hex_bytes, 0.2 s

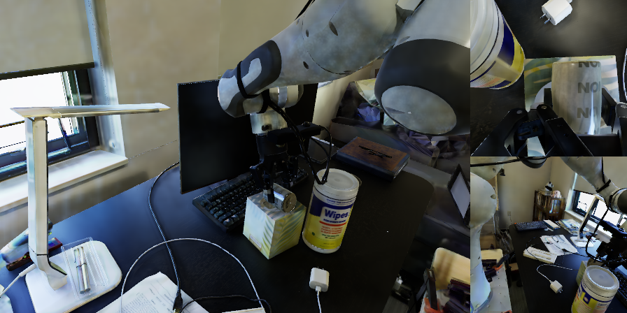R 147 462 643, 23 91 -36, -84 0 -54, 51. Camera 616, 3 48 88, 100 -7 0

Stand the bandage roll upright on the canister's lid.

80180F7EC800800800E4A
